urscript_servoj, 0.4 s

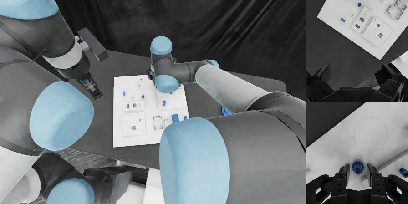R joints -162 -60 102 -132 -90 38, 533 68 41, 0 1 -100, -34 -94 -1, 30. L joints -203 -116 115 -89 -89 17, 333 261 323, 0 2 -100, -64 -77 -2, 85. Camera 143 26 758, 37 7 -93, 18 -98 0
servoj([-2.8256, -1.0452, 1.7783, -2.3074, -1.5682, 0.6628]) # right
rq_move(166) # right
servoj([-3.5436, -2.0325, 2.0108, -1.5470, -1.5509, 0.2930]) # left
rq_move(0) # left

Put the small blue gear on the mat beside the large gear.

servoj([-2.8235, -1.0411, 1.7774, -2.3072, -1.5701, 0.6648]) # right
